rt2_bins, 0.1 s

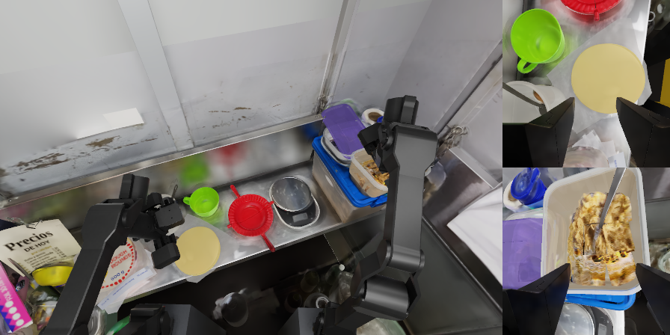R 355 -376 313, 43 -40 -81, -89 -36 -29, 60. L 223 197 181, 30 -22 -93, -88 -44 -18, 38. Camera -44 -46 814, 62 4 -79, 3 -100 -3

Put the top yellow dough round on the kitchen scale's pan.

0 128 122 127 132 129 115 76 120 126 116 138 137 105 139
